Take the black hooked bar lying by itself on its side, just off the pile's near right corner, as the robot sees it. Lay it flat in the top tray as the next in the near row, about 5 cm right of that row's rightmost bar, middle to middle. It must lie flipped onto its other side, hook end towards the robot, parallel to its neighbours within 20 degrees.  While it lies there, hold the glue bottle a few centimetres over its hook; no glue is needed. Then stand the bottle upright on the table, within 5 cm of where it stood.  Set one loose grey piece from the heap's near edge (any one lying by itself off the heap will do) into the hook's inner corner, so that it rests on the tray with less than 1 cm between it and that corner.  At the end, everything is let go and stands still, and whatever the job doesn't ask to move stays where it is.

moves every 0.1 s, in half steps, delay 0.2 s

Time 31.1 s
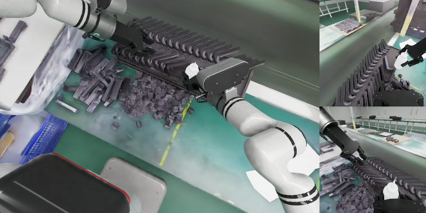C575 R527639310467564570591500542037e573596205 L497630329566575511516500401027e393577305

R521500428
R521502430e498500420
R521510430e491504418
R518516427
R518516434
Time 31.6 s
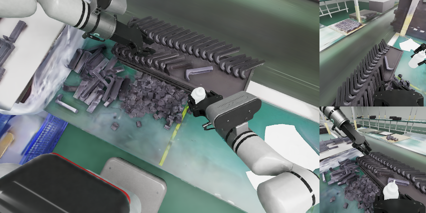C575 R530639294468564570591499543037e574595188 L497630329566575511516500401027e393577305

R518520438
R519528436
R516528445
R516534450
R515540448
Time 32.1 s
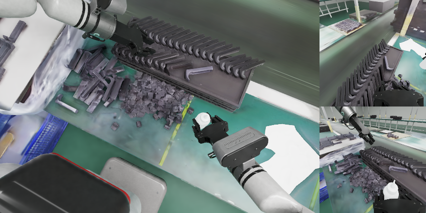C575 R534644278468564569590499543037e569595169 L497630329566575511516500401027e393577305

R514542450
R512548457
R512554457
R512556457e453528466
R510556462e454532472
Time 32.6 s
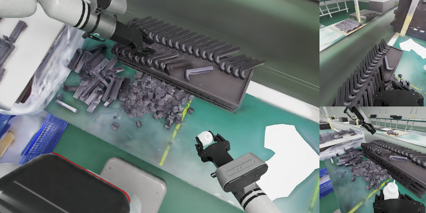C575 R537655266468564570590498543037e561596157 L497630329566575511516500401027e393577305

R508560465
R507558466
R502538478
R502530482
R504530482
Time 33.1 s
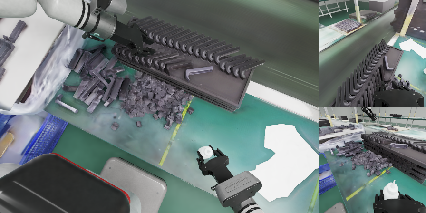C575 R540668257469565570591499542037e552603151 L497630329566575511516500401027e393577305

R503530480
R499522485
R498520488
R498518490
R498514490
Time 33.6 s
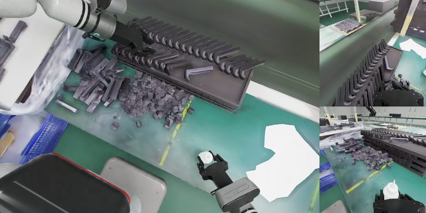C575 R541675254469564570591499542037e548605150 L497630329566575511516500401027e393577305

R498512490
R499512492
R499514492
R500510494
R498504494
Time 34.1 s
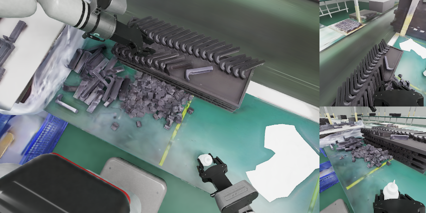C575 R542678252469564570591499542037e546606150 L497630329566575511516500401027e393577305

hold
hold
hold
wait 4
R500500500500500500522
R500500500500500500522
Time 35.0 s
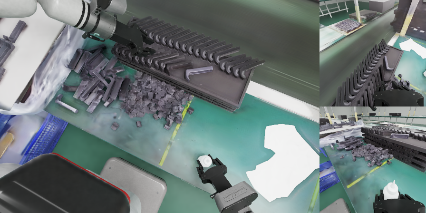C575 R541679251468565569591500542037e546607150 L497630329566575511516500401027e393577305

R500500500500500500516
hold
hold
hold
hold
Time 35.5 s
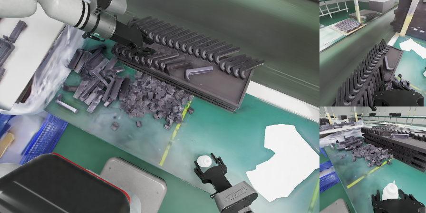C575 R541679251468564569591500542057e546606149 L497630329566575511516500401027e393577305

R510484481
R518466461
R524452442499490496500
R522444432495480493500
R500444442492470490500
R472446453491464486500
R449456476493464486500
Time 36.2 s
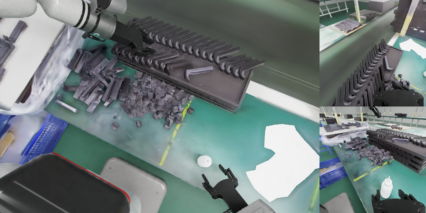C575 R545668240464566566586497550057e547597145 L497630329566575511516500401027e393577305

R440468492491470488500
R447480500495476491500
R451492518496472489500e540504534
R448502532493466486500e562518565
R465500528498474490500
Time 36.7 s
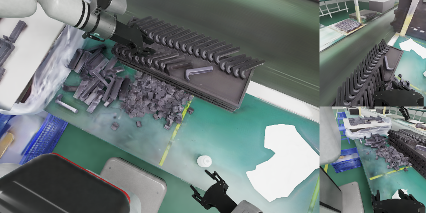C575 R533659236455574550570494572057e555588147 L497630329566575511516500401027e393577305

R471506532498476490500
R462516542494474489500
R463508545500474489500
R465510545500474489472
R460518549496472489472
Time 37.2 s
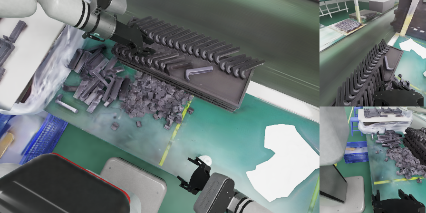C575 R523661245452580536551492585057e567592164 L497630329566575511516500401027e393577305

R462514554498474490481
R460514553498474490500
R458518554496472489500
R459514551497474491500
R459514551497474491500
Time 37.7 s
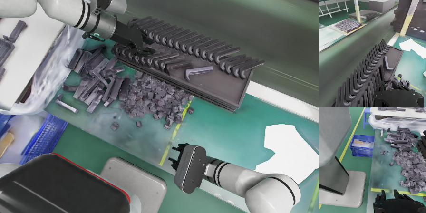C575 R513666256453585522531492595029e573598189 L497630329566575511516500401027e393577305

R455516553496472489500
R457514550497474491500
R456514548497474491500e452506601
R458518547496474489500
R456514544497476491500
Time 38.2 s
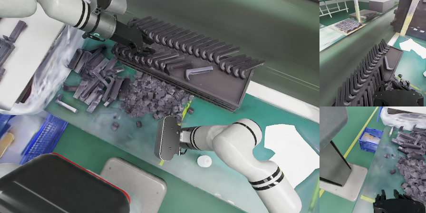C575 R504670269457590509508494599029e568599217 L497630329566575511516500401027e393577305

R474508527498486494500
R480506520499488496500
R482510521496488495500
R479508523496488495500
R483506517498490494500
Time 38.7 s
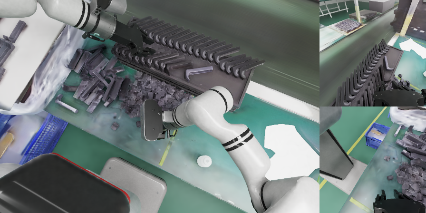C575 R497673277462592500493497600029e558599233 L497630329566575511516500401027e393577305

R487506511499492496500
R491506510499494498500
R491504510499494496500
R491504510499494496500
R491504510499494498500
